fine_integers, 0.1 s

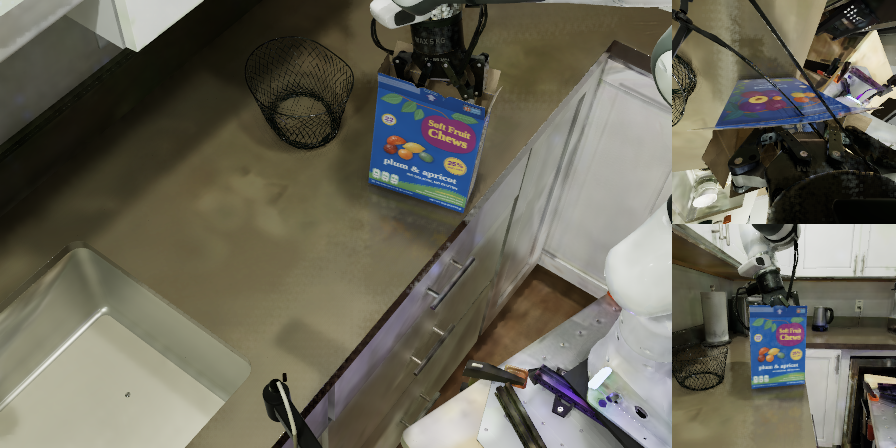R 418 63 184, -36 4 -93, -78 -56 27, 63. Camera -263 732 1202, 48 -33 -81, -56 -83 0
41800,6277,18422,26100,-14032,-5105,6292

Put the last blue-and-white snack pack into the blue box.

41653,6482,15551,26145,-14229,-4742,3171
